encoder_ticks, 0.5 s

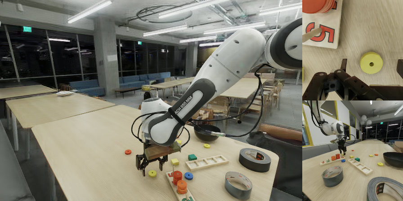R joints 12 27 3 -113 -4 141 40, 595 158 16, 0 -1 -100, 38 93 -1, 78. Camera 195 557 500, 69 -68 -25, -71 -71 -2
2184,2358,2081,759,2002,3657,2501,78

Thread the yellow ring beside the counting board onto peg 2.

2181,2356,2084,755,2009,3664,2493,38
